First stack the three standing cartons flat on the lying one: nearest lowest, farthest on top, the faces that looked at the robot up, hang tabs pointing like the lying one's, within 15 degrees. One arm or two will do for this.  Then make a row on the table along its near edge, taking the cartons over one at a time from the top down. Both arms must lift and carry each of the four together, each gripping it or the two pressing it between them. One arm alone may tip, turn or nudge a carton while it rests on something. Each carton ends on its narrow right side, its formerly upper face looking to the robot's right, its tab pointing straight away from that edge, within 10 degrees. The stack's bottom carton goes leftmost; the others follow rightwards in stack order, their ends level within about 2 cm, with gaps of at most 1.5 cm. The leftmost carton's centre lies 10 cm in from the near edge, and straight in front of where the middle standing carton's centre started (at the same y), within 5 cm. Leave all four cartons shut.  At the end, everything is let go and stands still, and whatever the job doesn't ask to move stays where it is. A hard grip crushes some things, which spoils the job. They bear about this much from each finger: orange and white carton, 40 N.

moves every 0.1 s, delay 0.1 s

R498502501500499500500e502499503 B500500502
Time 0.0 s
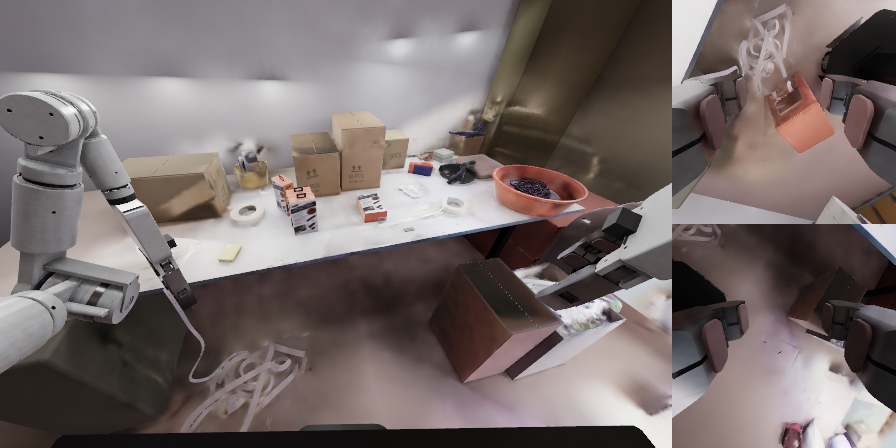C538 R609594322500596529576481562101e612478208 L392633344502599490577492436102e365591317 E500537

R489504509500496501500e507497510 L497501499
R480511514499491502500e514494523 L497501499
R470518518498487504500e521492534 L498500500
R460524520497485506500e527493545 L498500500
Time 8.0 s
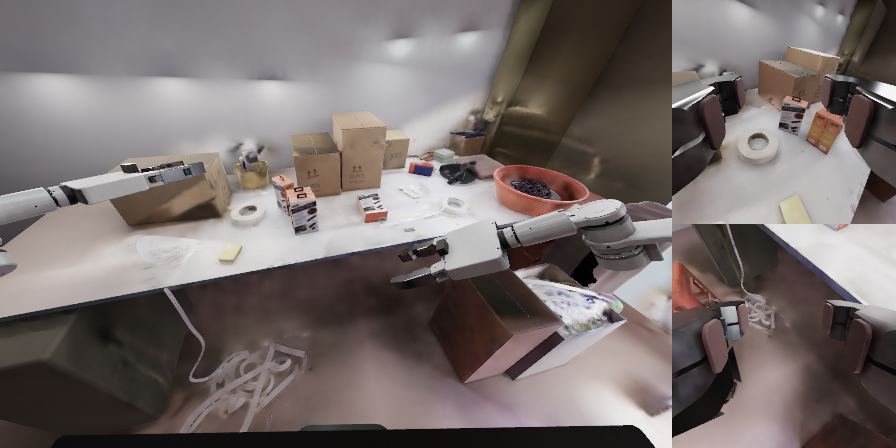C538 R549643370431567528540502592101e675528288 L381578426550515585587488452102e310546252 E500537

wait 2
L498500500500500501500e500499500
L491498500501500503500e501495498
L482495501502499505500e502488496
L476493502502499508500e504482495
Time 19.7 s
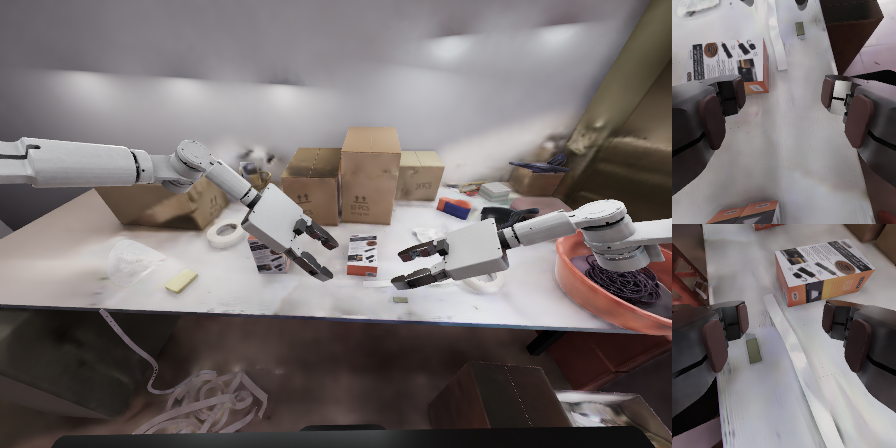C538 R547639370431567528540502592101e673525287 L492630372564577499484513402102e369525314 E500537

B513486509
B513486508
B513485508
B514485508
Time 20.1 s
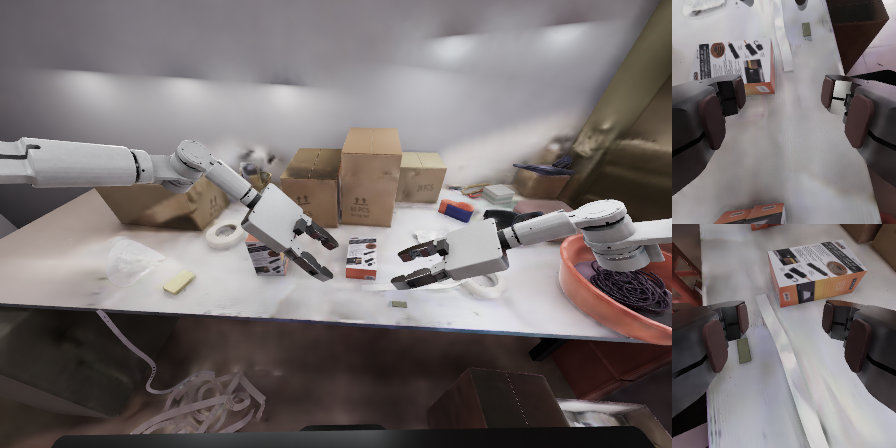C538 R552638370431567528540502592101e677524287 L497629372564577499483513402102e373524314 E500537

B514485508
B514485508
B514485509
B514485509
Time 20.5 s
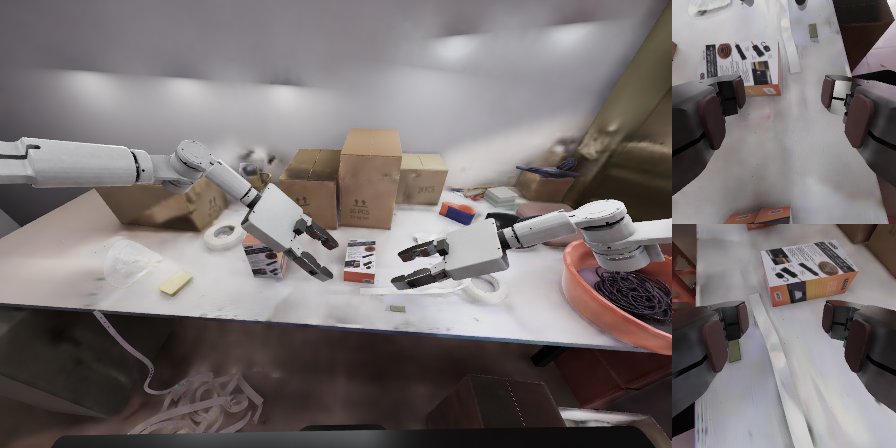C538 R544642372431567528540502592101e669527289 L489632374564577500484513402102e365527315 E500537

B514485509
B514485508
B514485508
B510489506
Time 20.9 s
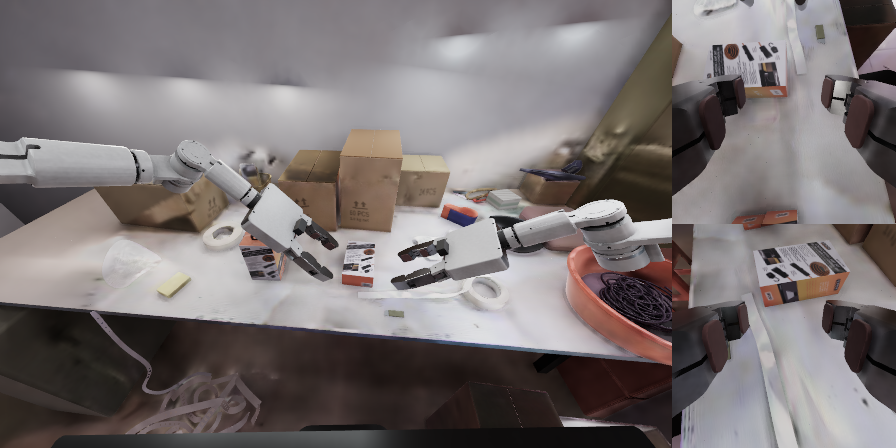C538 R549641371431567528539502592101e675527288 L494632373564577500484513402102e370527313 E500537

B507492504
B503496503
hold
hold
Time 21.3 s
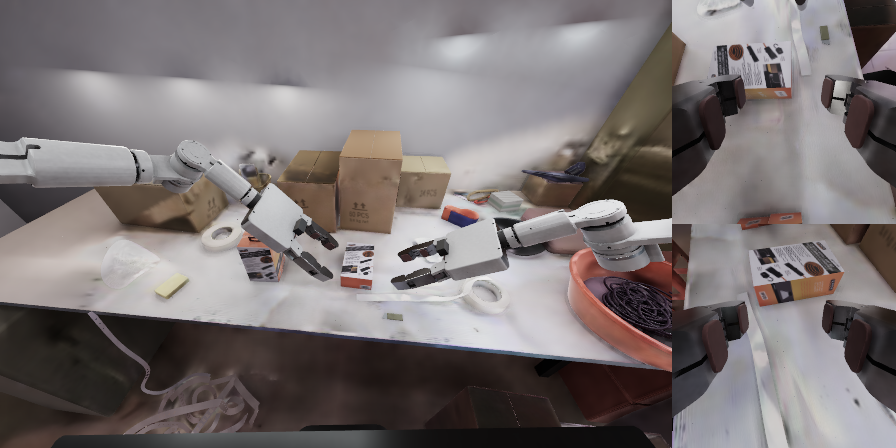C538 R550641368431567528540502592101e676527285 L495632369564577500484513402102e372527311 E500537

hold
hold
R498502504500500500460 L501504505500500500471
R496505508500500500460 L501508509500500500471
R494507509 L501510510500500500506
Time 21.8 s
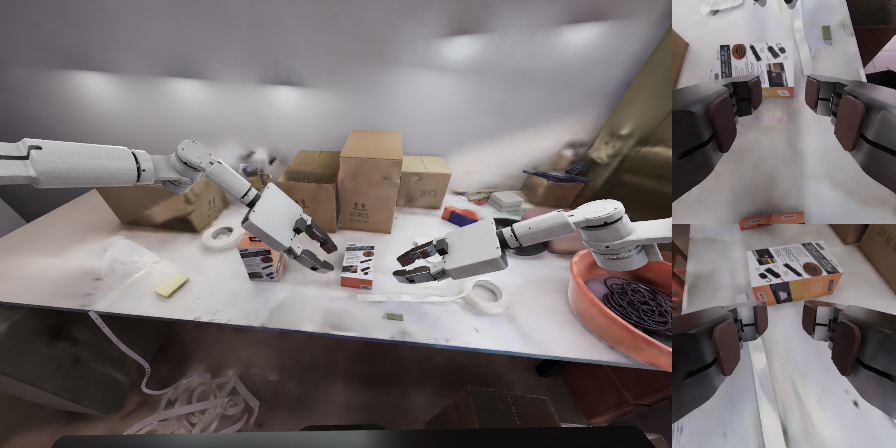C538 R550642369431567528540503592058e675527286 L495632371565576500484513402070e372527311 E500537

R494507508 L501511509
R494507508 L501510509
R494507509 L501510510
R494507508 L501510510500501501500
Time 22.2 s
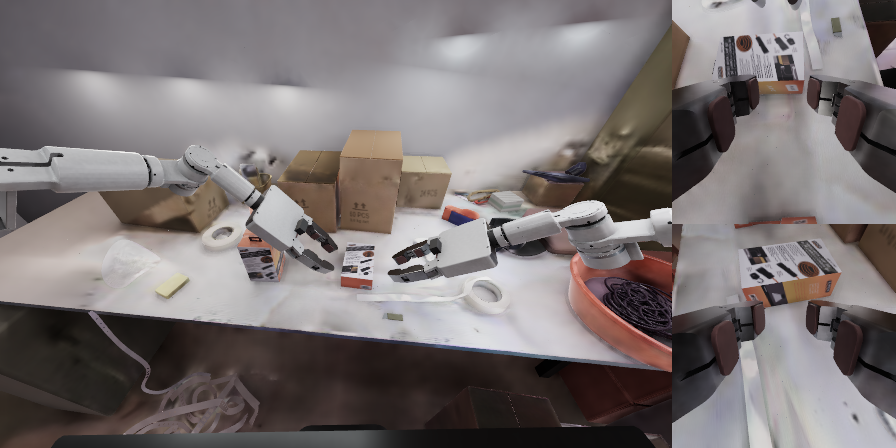C538 R547644373431567528540503592061e673529290 L495636376565576500484513402074e375531314 E500537

R495506508 L501510509
R495506508499500500465 L502510509501500500478
R495507508499501500463 L503510509501500500482
R495507508 L503510509500500501514
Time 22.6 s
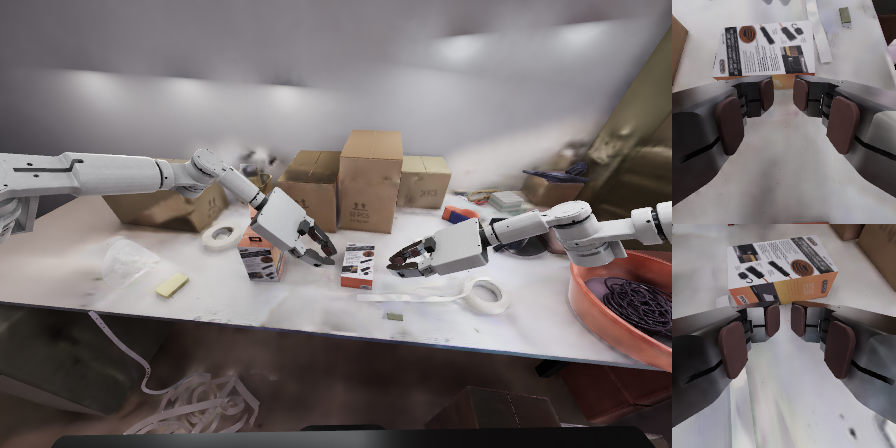C538 R545647377432567528540503591022e671532294 L496640380564577500484514402044e378535316 E500537

R494506508 L503510509
R494506508 L503510509
R494507508 L503511509500500500505
R495507508 L503511509
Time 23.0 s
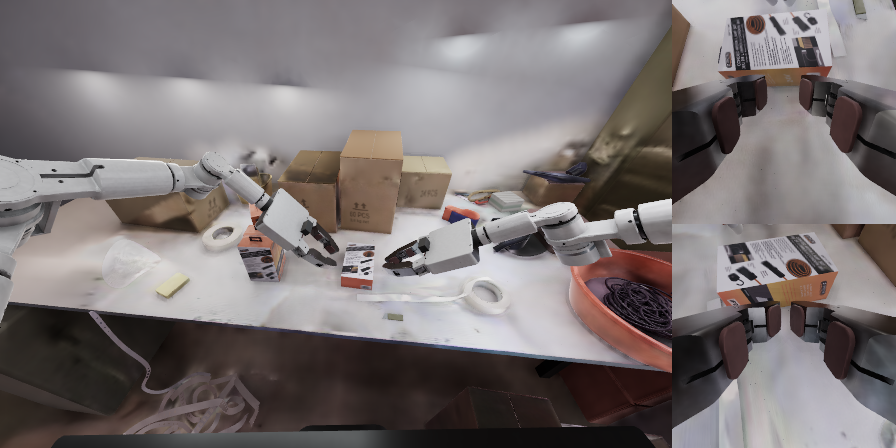C538 R543650380432567528541503591024e668534298 L497644384564577500484514402052e382538318 E500537

R495506507 L503510508
R495506508 L504509508
R495506508 L505510508501499500500
R495506508 L505511509501499500505
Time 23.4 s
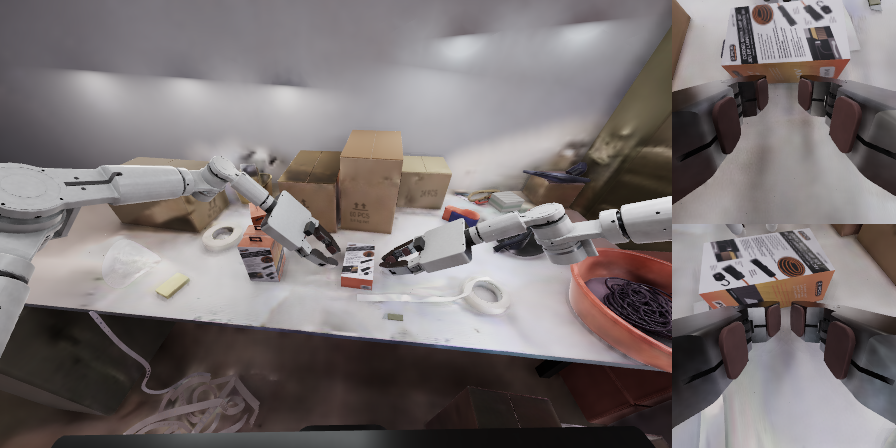C538 R541653384432567529541503591024e666536301 L498648388564577501484514402051e386543320 E500537

R496504505 L504507505
R493502503 L506503501
R489500502 L510501498
R489498501 L510499498500500500506
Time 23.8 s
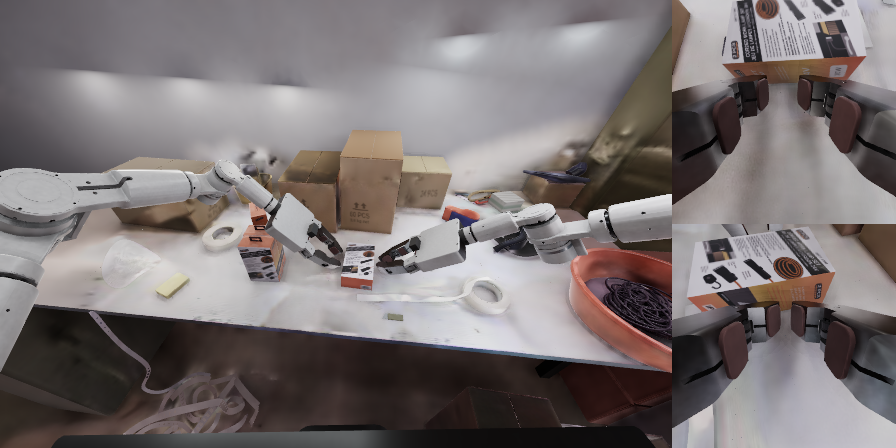C538 R538654385432567528541503591025e664537303 L501651389563577501484515402050e388545321 E500537

R492496500 L509497498
R499495502505496497500 L507497495500496497500
R504496504511491494500 L507498492499491494500
R506495505514490494500 L507498489499490493500
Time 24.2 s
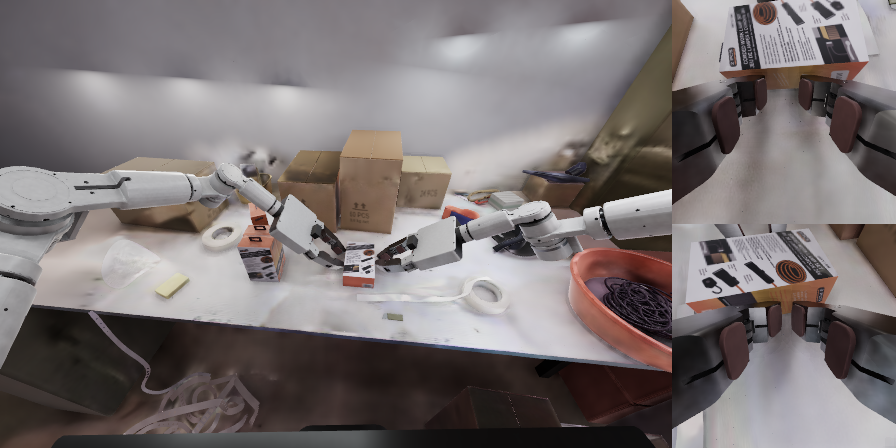C538 R538653387433568530537496593024e663537304 L504652389565576505489516402051e386544320 E500537

R506495505514492495500 L507499489499491493500
R503497503508496498500 L504499495499495495500
R501499501505497499500 L503499494499496497500
R502499501506496498500 L504500496500495497500
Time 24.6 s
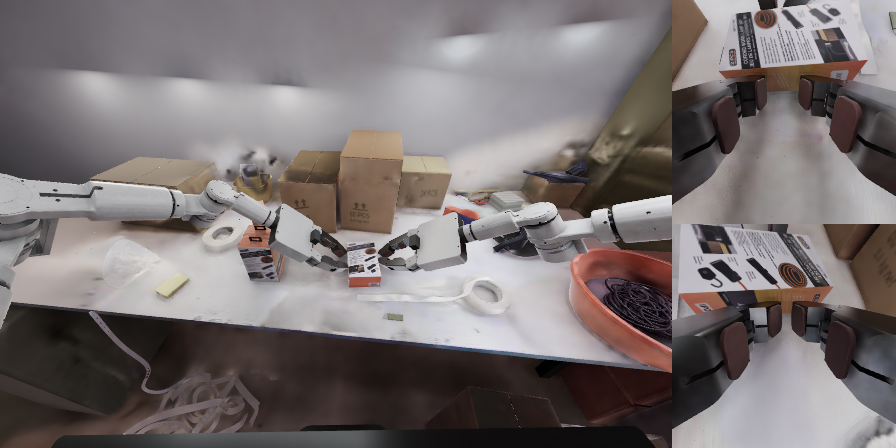C538 R540652390434567534527478594024e666538302 L506651387570570512502515401051e375545318 E500537

R501499501503498499500 L503500495500498498500
R499501500 L501500499
R502501500 L497502500
R505501500 L494502500
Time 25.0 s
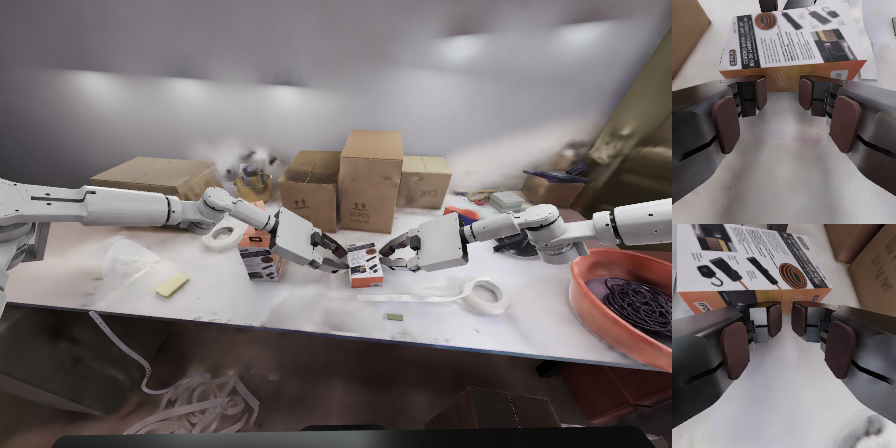C538 R541652390434566535524474594024e667540302 L506651386571569514505515401051e372545317 E500537

R506501501 L494502500
R505501501 L496501500
R504499501 L496499500
R505498500 L495498500
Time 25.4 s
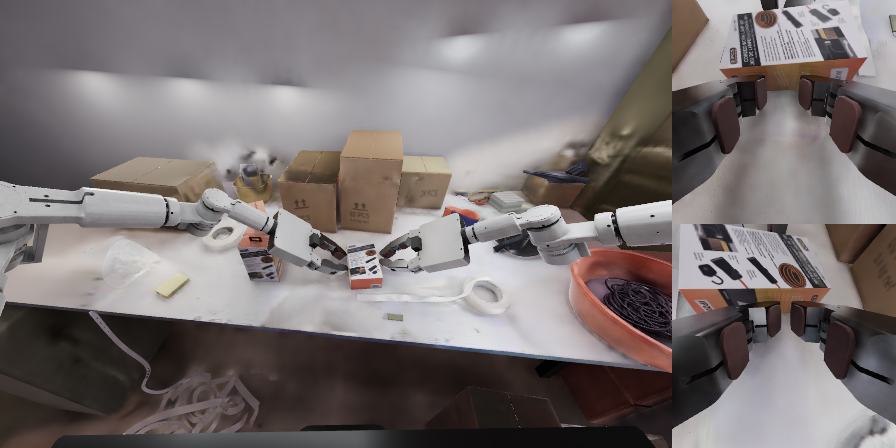C538 R541652389433566534524475594024e668540301 L505652385571569514505515401051e371546317 E500537

R505498500 L495498500
R504499501 L496498500
R503499501 L498499499
R503493500 L498494500
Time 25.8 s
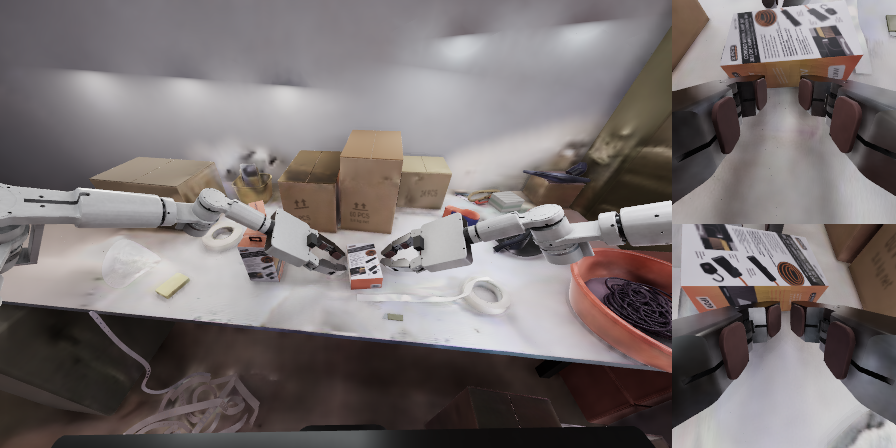C538 R543652389433566534524475594024e669540300 L504652384572568513505514401051e370546316 E500537

R503488500 L497488500
R502488501 L498488500
R501494501 L499494500
hold
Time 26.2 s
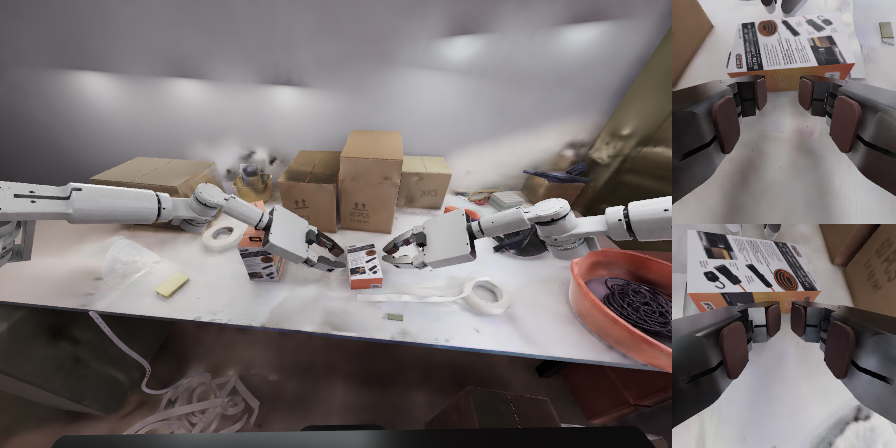C538 R544648389433566534524475594024e669537299 L503648384572568514505515401051e369543315 E500537

hold
hold
hold
hold
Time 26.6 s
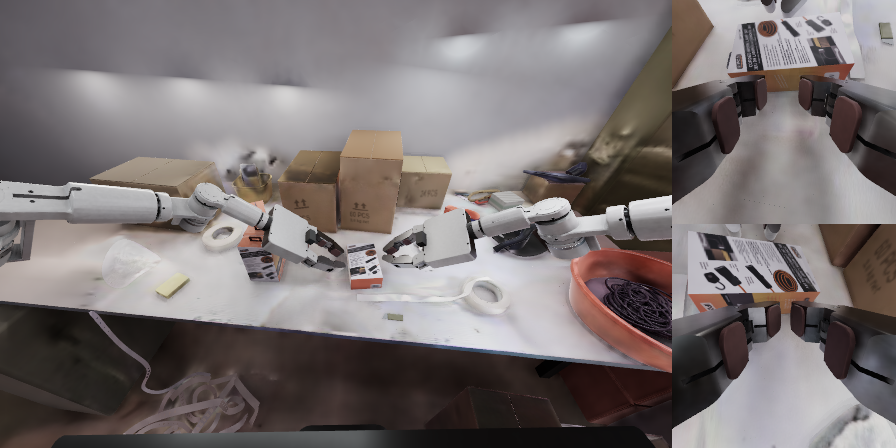C538 R544648389433566534524475594024e669537299 L503648384572568513504515401051e369543315 E500537

hold
hold
hold
hold
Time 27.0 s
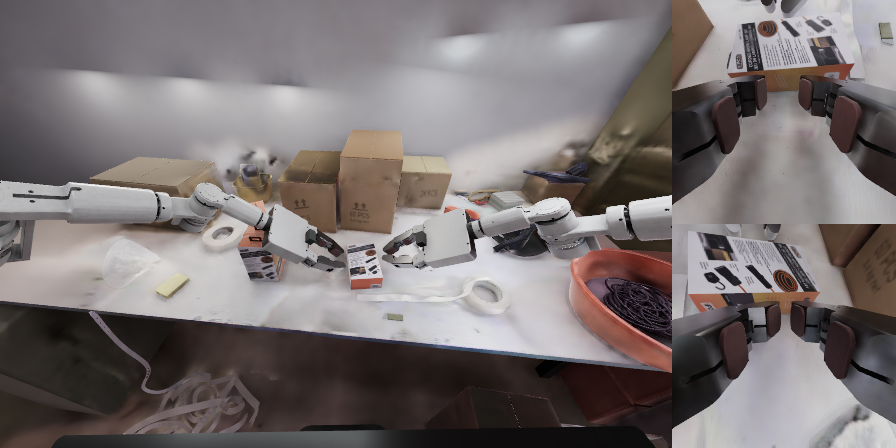C538 R544648389433566534524475594024e669537299 L503648384572568513504515401051e369543315 E500537

hold
hold
hold
hold
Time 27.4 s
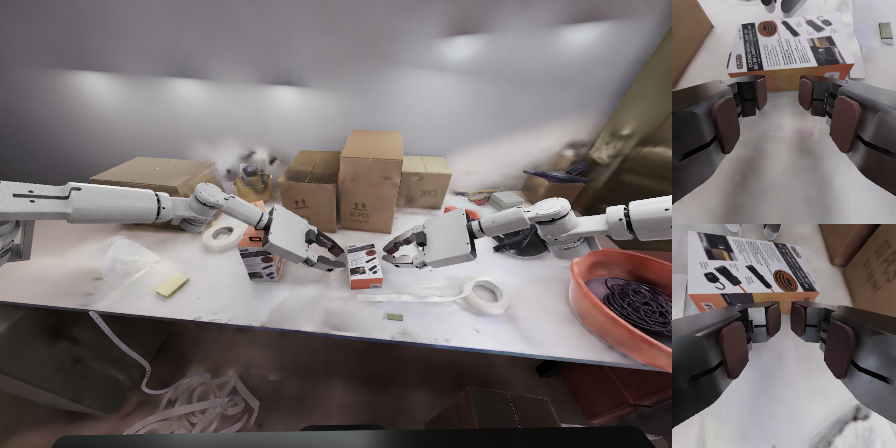C538 R544648389433566534524475594024e669537299 L503648384572568513504515401051e369543315 E500537

hold
hold
hold
hold
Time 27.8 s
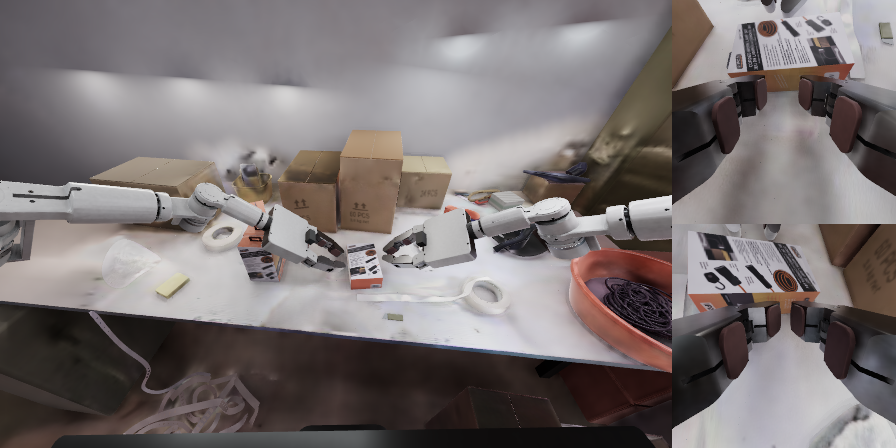C538 R544648389433566534524475594024e669537299 L503648384572568513504515401051e369543315 E500537

hold
hold
hold
hold
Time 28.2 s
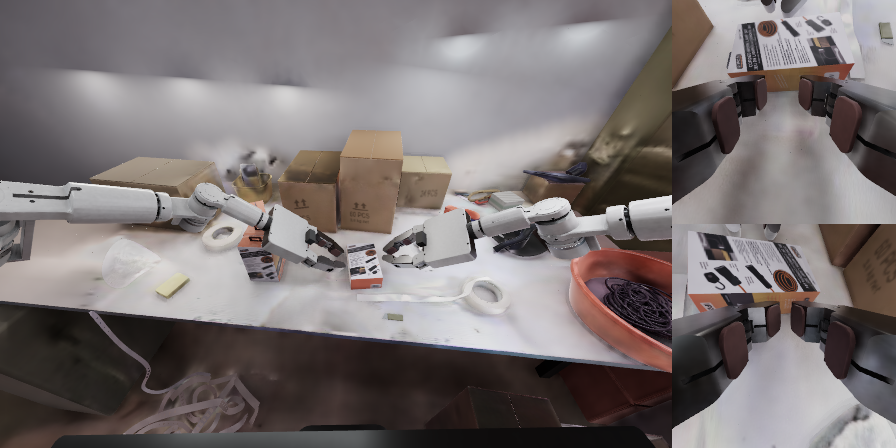C538 R544648389433566534524475594024e669537299 L503648384572568513504515401051e369543315 E500537

hold
hold
hold
hold
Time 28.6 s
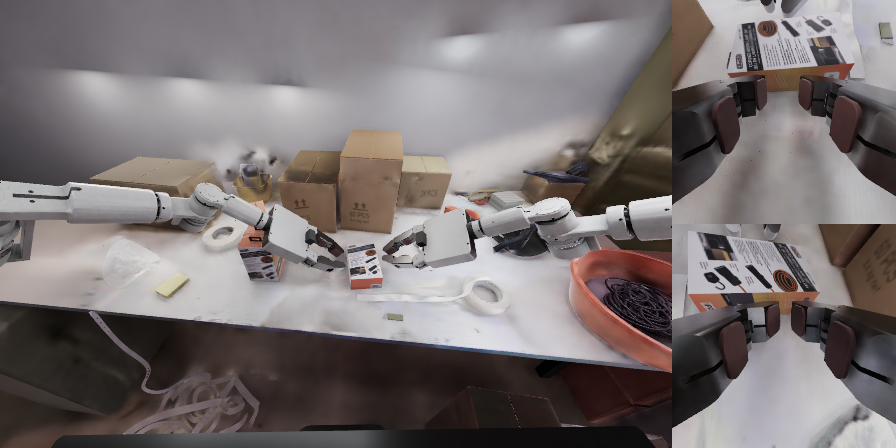C538 R544648389433566534524475594025e669537299 L503648384572568513504515401051e369543315 E500537

hold
hold
hold
hold
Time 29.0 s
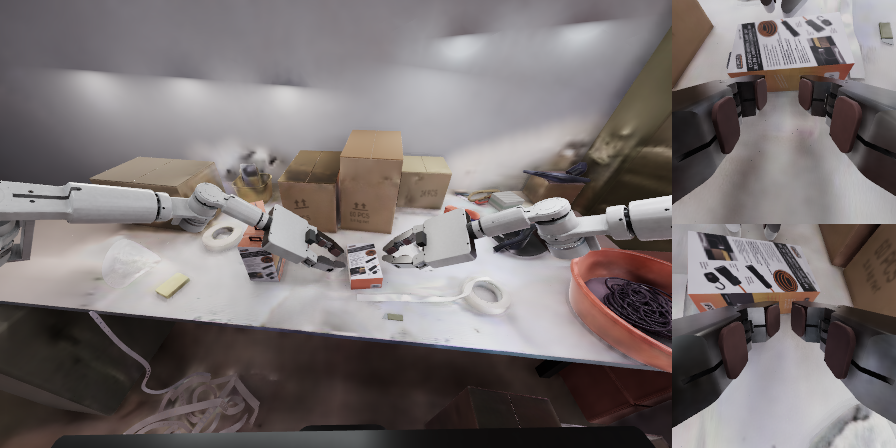C538 R544648389433566534524475594025e669537299 L503648384572568513504515401051e369543315 E500537

hold
hold
hold
hold
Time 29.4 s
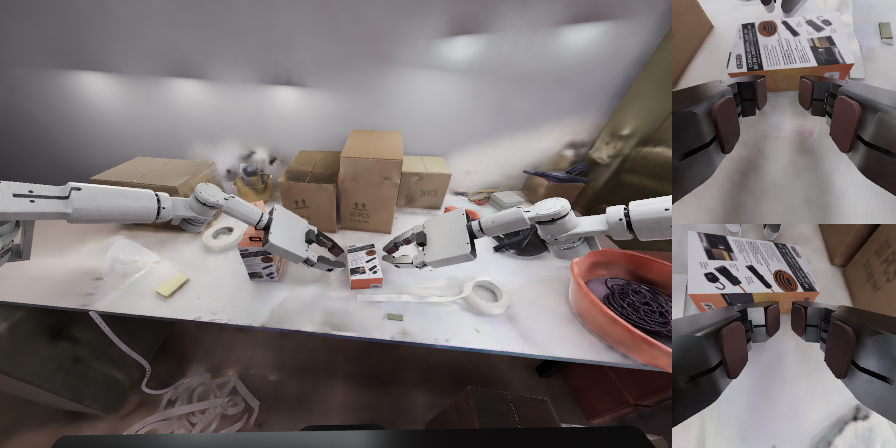C538 R544648389433566534524475594025e669537299 L503648384572568513504515401051e369543315 E500537

hold
hold
hold
hold
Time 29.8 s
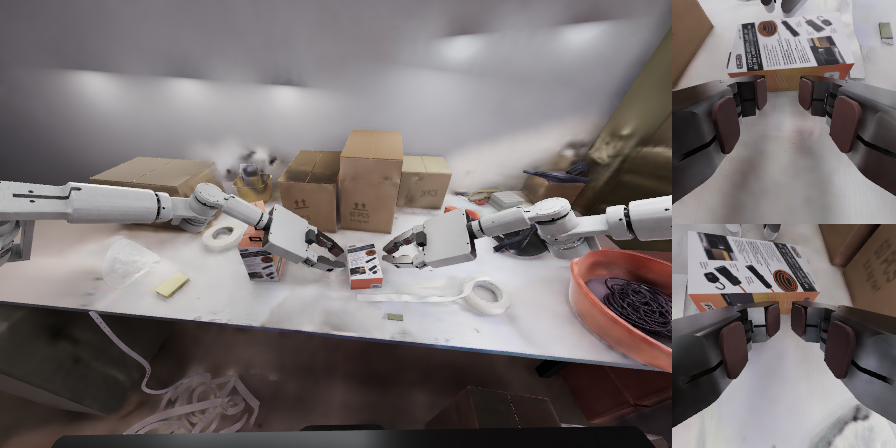C538 R544648389433566534524475594025e669537299 L503648384572568513504515401051e369543315 E500537

hold
hold
hold
hold
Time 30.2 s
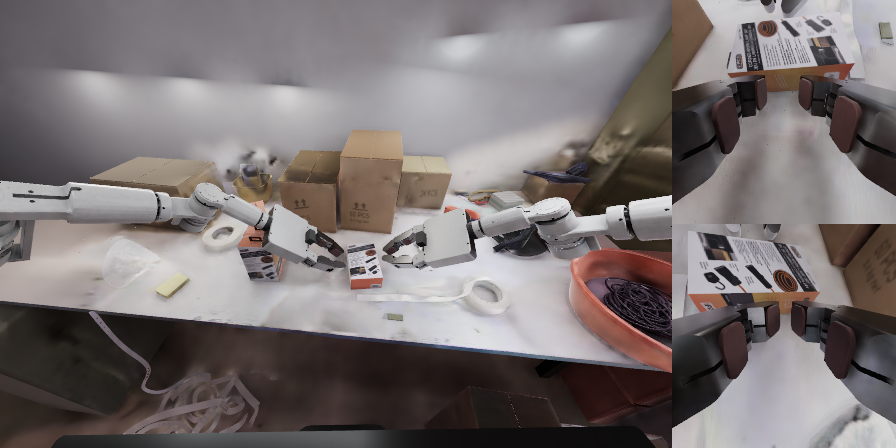C538 R544648389433566534524475594025e669537299 L503648384572568513504515401051e369543315 E500537

hold
hold
hold
hold
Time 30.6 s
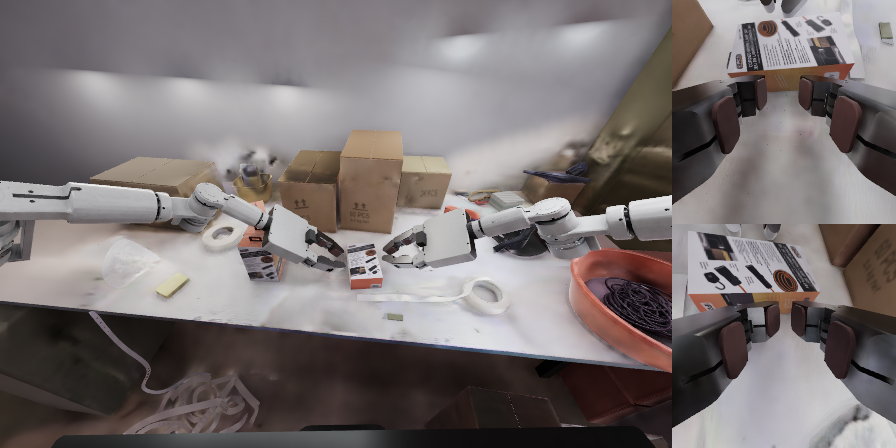C538 R544648389433566534524475594025e669537299 L503648384572568513504515401051e369543315 E500537

R499495499 L498496496504501500500
R498490499 L496493491507502501500
R497488500499499500500 L494491489508502501500
R497490500 L495492491507502501500
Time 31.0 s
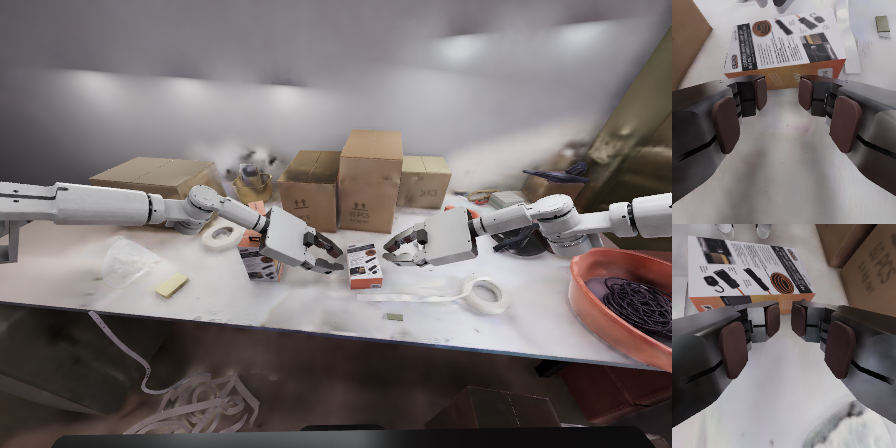C538 R544645389433566534524476594025e669535298 L501647381571568516503521402051e365542313 E500537

R497491501 L495493491507502500500
R495492499 L495492491508503499500
R494492499500500501500 L494492490508503500500
R495494499 L495493492506502500500
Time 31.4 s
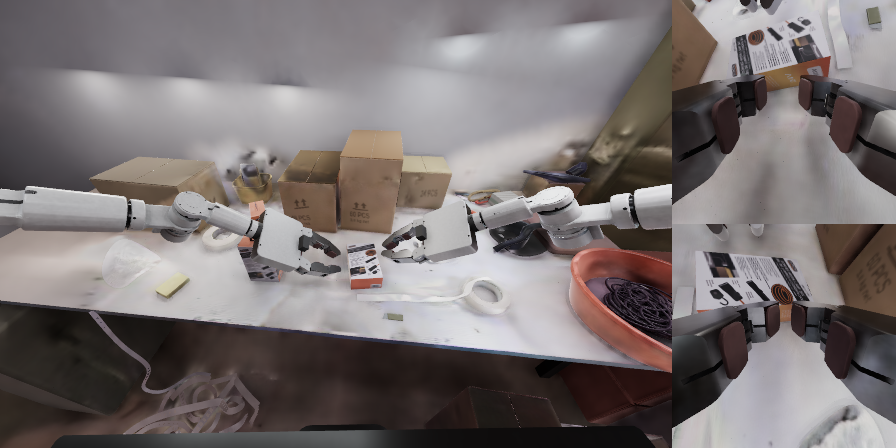C538 R543642389433566534523476594025e667532299 L499644378572566522499532405051e358540309 E500537

R495496499 L495493492506503499500
R492495499 L493493491508503499500
R491494499499500501500 L492492491509503499500
R494496499 L495495492505503499500e484512491
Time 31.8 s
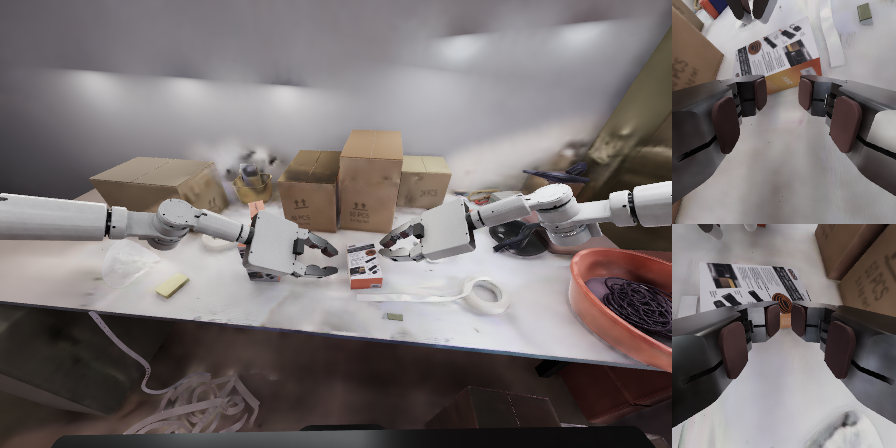C538 R540640389432566533523477594025e666531299 L497640374573563526495543410051e351542305 E500537

R493497499 L494496493505503498500e482517490
R491497498 L492495492508503498500
R489496498 L490495491508503498500
R489497498 L491494491507504497500
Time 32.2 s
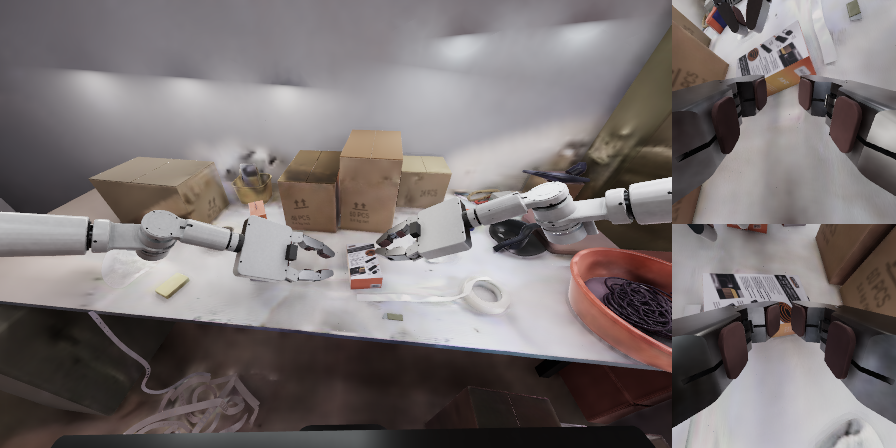C538 R536638388432566533524477594025e664530300 L494639371576559529492552415051e343548300 E500537

R489498498 L490495492507503497500
R489499499500500501500 L488496493507502497500
R488499499 L488497492507503497500
R488499498 L488497493507503497500e480534477
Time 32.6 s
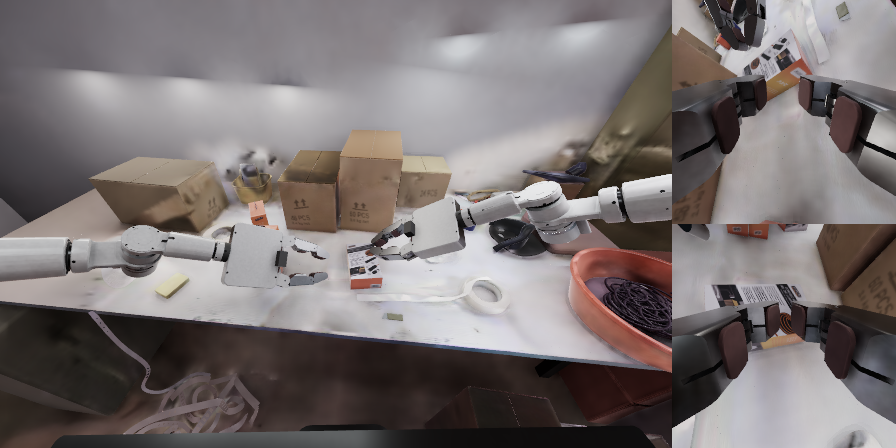C538 R532637388432565533524477594025e662529301 L490636367579552531490562422051e334558292 E500537

R488499498 L488498493507502497500e482534476
R488500498501500501500 L487499494506501497500
R488500498 L487499494505502497500
R488500498 L487499494506502497500
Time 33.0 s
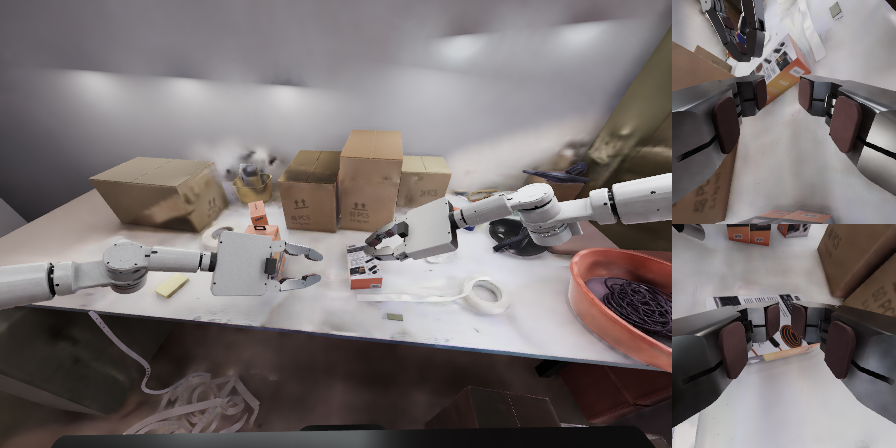C538 R527637387431564534524477594025e660530303 L485635364583546533489570430051e326570282 E500537

R488500498 L487499494506501497500
R493500498 L492500496503501498500
R493500499500501500500 L491501497502501498500e496519484
R490501499 L488500496504501498500e494523478
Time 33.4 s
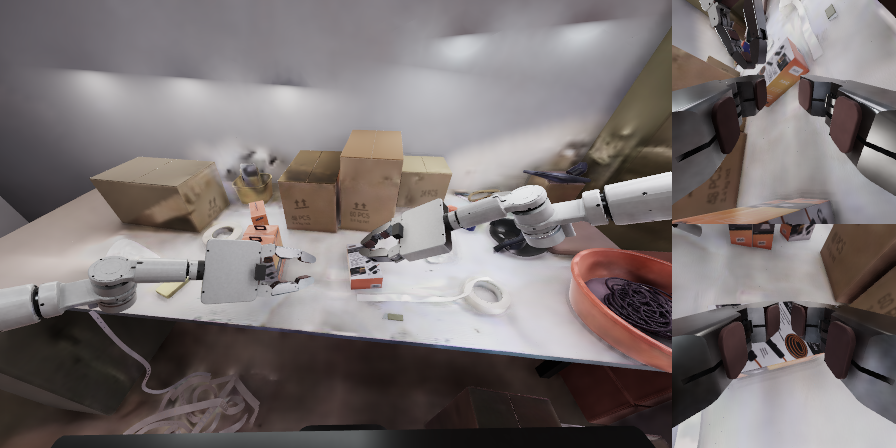C538 R523637387431564534525477594025e659530305 L480634362585540534490576436051e322579273 E500537

R488501497 L486502496505501498500
R489500498 L486501496505501497500
R489500499500500501500 L486501496504500497500
R491500499e499506504 L488502496503500498500
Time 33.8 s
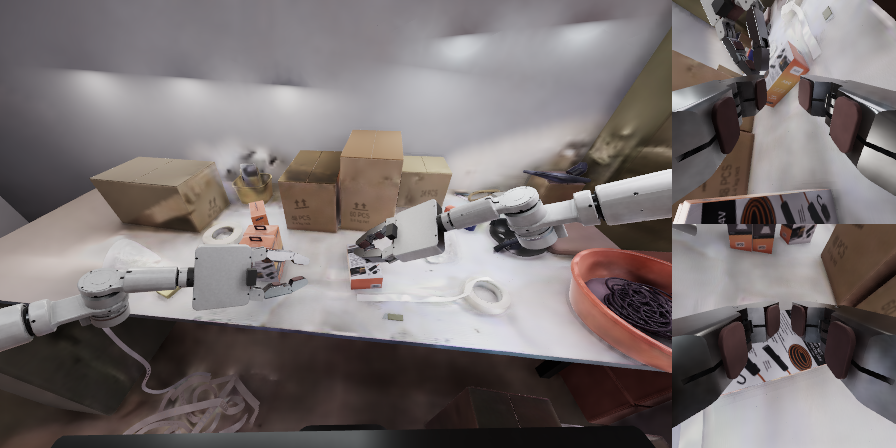C538 R518637386431564534525477594024e656530307 L475634360587534535492581442051e321587264 E500537

R491501498 L488501497503500498500
R491500499 L487501498503500498500
R490501499500500501500 L486502497504500498500
R490501499 L486501498504500498500e500514481
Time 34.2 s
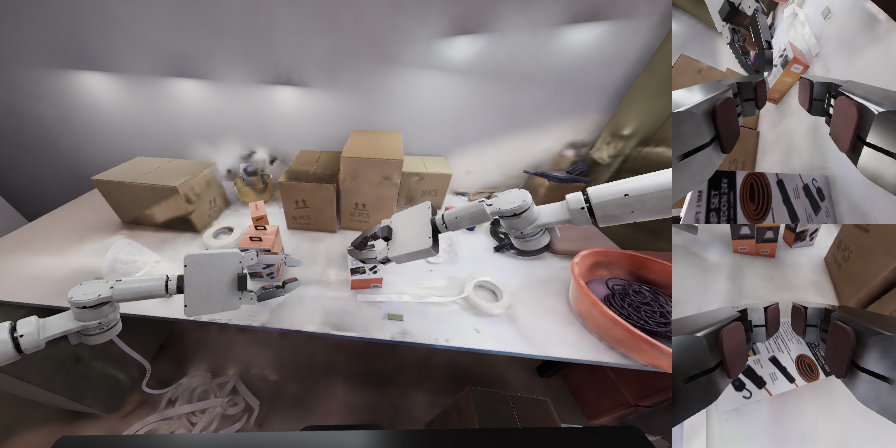C538 R514637385431563534525477594024e654532308 L470633359588529537494585447051e319591257 E500537

R490501498 L486502497503500498500e500514482
R490500498 L485502498503500498500
R489500498501501500500 L486502497503500498500
R494500499 L492501499
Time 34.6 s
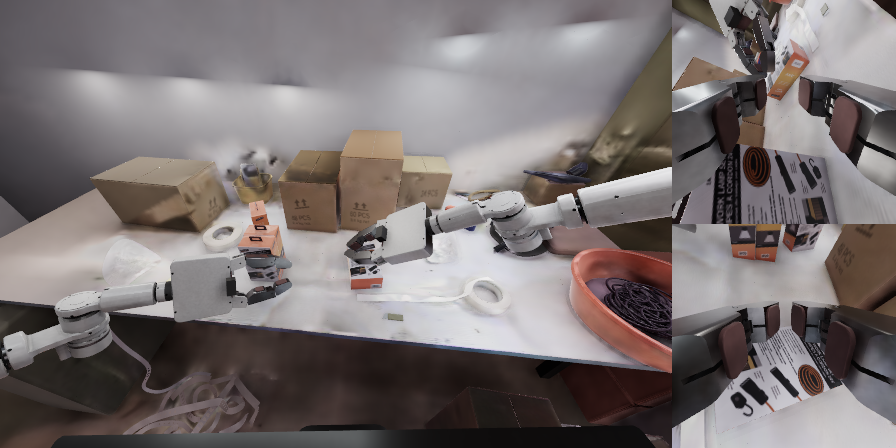C538 R511638386431563535526477594024e652533310 L463634358589525538496588452051e319595249 E500537

R494501498 L491502499502500499500
R492500499 L487500500503500499500
R490500499 L486502500503500499500
R490500499500500501500 L486501499503500499500
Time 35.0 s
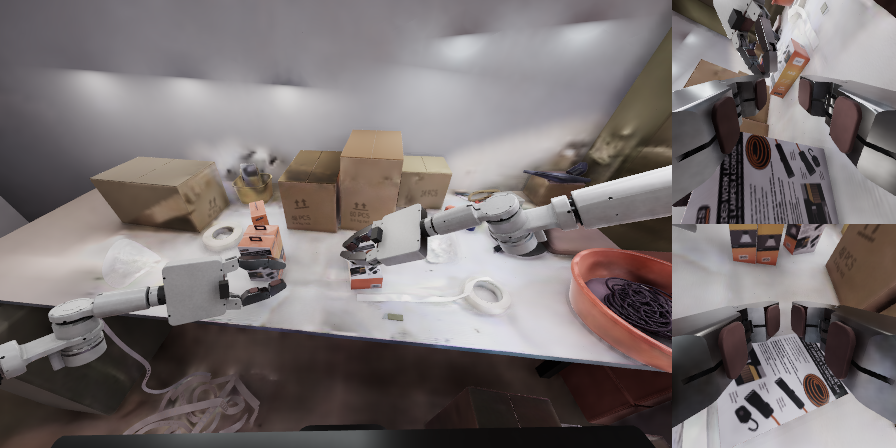C538 R507638385430562536527476593024e650533312 L459634358590522539497590456051e318596245 E500537

R491500498e498506504 L486501500503500499500
R491501498 L486501500503500499500e501507488
R490500499 L485502500503499499500e502507488
R493500499 L489502499
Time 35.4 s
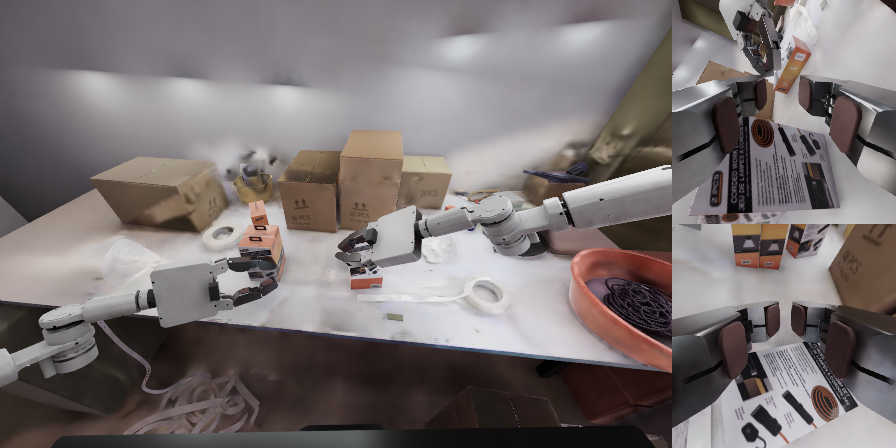C538 R503638383430562535527477594024e648534313 L453634358590518540498592461051e318598241 E500537

R493500499 L489502500501500499500
R492501499500500501500 L487500501502500499500
R491501499e497506504 L486501502503499499500
R491501498 L486501501
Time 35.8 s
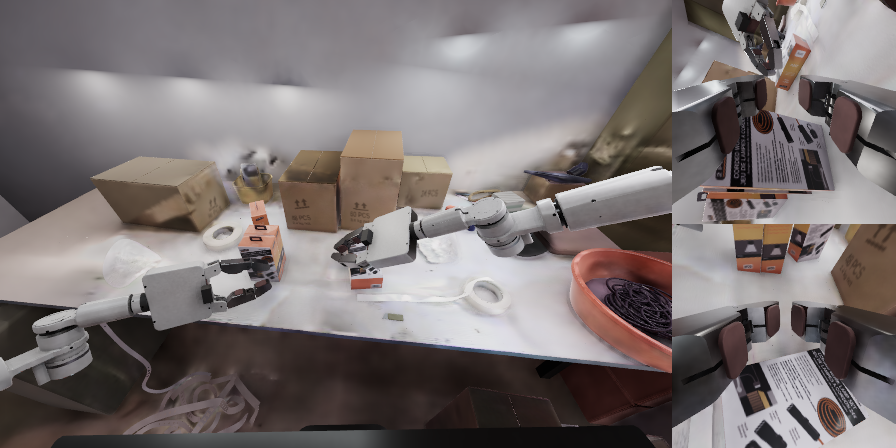C538 R500638383430562535527477594024e646535315 L448634358590516541500593464051e318598238 E500537

R490500498 L486502501502500500500
R490500499 L486501501503500500500
R491500499500501501500 L485501502502499499500
R492500499 L488501502502499499500
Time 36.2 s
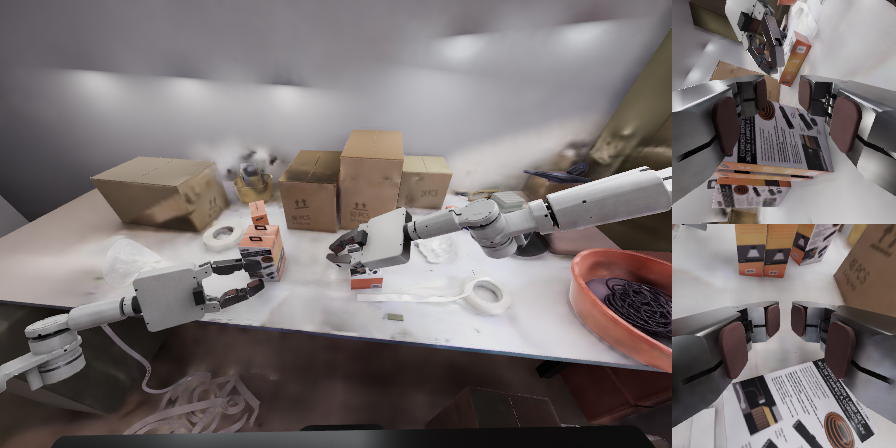C538 R496638383429561536527477593024e643535316 L442635358590514542501595467051e318599236 E500537

R492501498 L489501502
R491500498 L487501503502500500500
R491500498 L486501504
R490500498 L486500504502499500500
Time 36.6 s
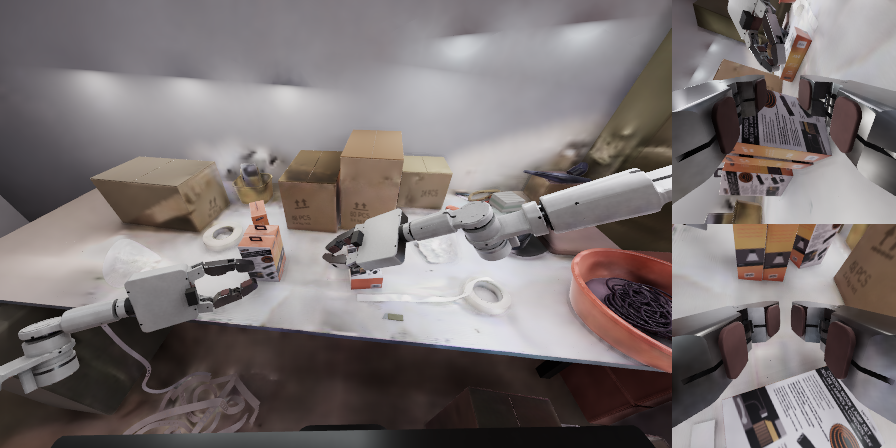C538 R493638383429561536528477593024e641536317 L437635359590512542501595470051e318599235 E500537

R490500499 L486500503
R490500499 L486501503502500500500
R491500499500500501500e496505503 L486501504
R493500498e498506503 L489500503501499500500
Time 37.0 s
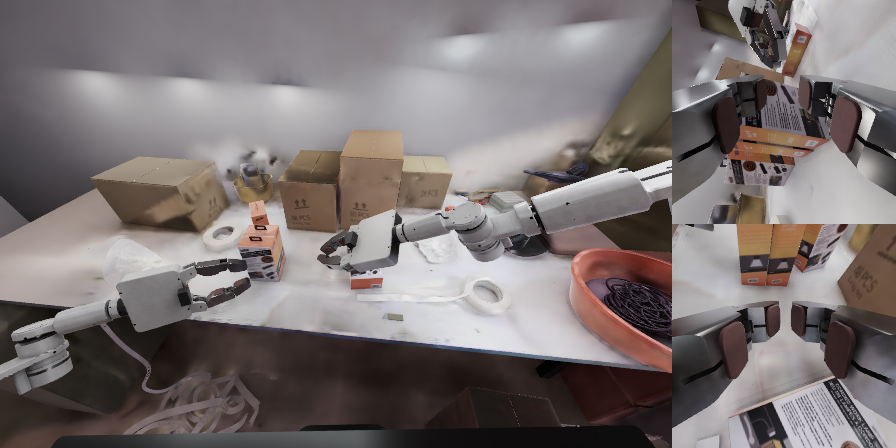C538 R488638382429560536528477593024e638536319 L431636360590511543501596473051e318599234 E500537

R493501498 L489500504502499500500
R491500499 L488500505
R490500499 L487501506501500501500
R490500499501500501500 L487501506502499501500
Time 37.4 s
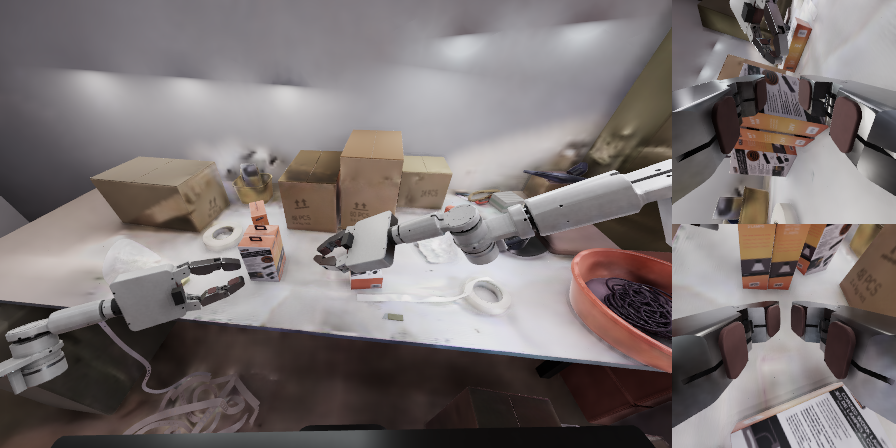C538 R485639381429560536528478593024e636537320 L426636362589510544501597475051e318599235 E500537

R491500499 L487500507
R491501497 L487501506
R490501498 L487501506502500501500
R492501499 L490500505
